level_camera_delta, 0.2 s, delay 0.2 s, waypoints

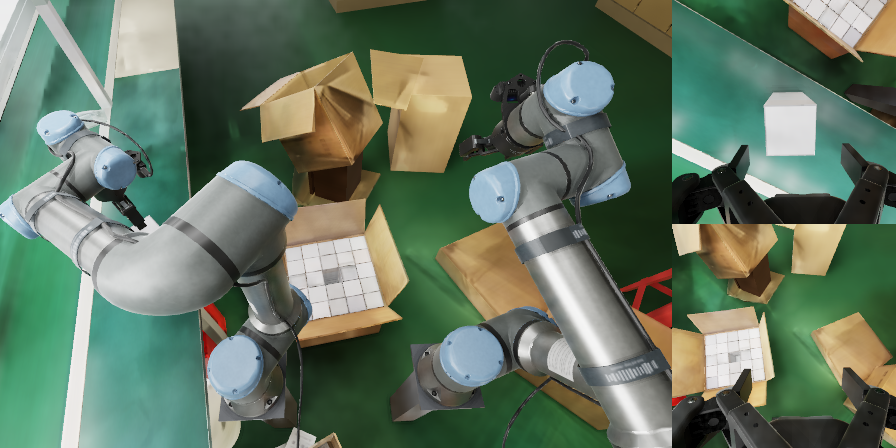R 334 564 567, -1 88 47, 100 -1 5, 88. L -536 764 538, 0 100 0, 73 0 -69, 88. Camera 1725, 0 83 56, 100 0 0

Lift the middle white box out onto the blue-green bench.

L500474500500500500500
